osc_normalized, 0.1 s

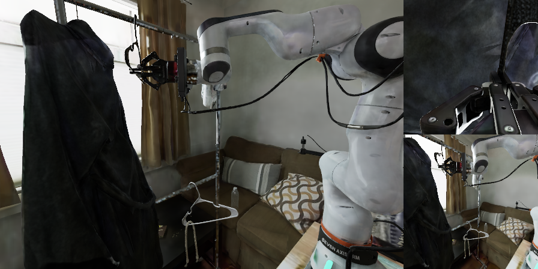R 525 446 980, 40 92 -1, -3 3 100, 7. Camera -88 610 867, 79 -59 -18, -60 -80 -1

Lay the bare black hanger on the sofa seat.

[-0.039, -0.027, 0.065, -0.003, -0.008, -0.004, 1.00]
